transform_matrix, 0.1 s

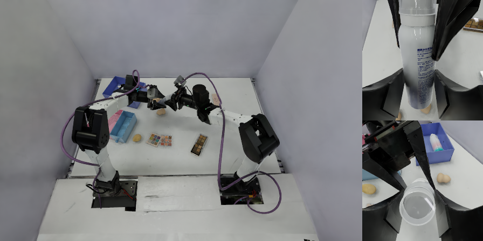R 395 39 213, 49 86 -14, 87 -49 0, 45. L 408 64 170, 2 -97 -24, -96 5 -29, 44. Camera -125 2 855, 52 -3 -86, -3 -100 2
right matrix: 0.067 0.871 0.486 0.395 0.123 -0.491 0.863 0.039 0.990 0.002 -0.140 0.213; gripper: 0.045
left matrix: -0.293 -0.956 0.019 0.408 -0.236 0.053 -0.970 0.064 0.927 -0.288 -0.241 0.170; gripper: 0.044

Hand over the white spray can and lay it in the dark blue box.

right matrix: 0.066 0.871 0.486 0.395 0.122 -0.491 0.863 0.039 0.990 0.002 -0.138 0.213; gripper: 0.086
left matrix: -0.296 -0.955 0.013 0.407 -0.228 0.058 -0.972 0.062 0.928 -0.290 -0.235 0.172; gripper: 0.000
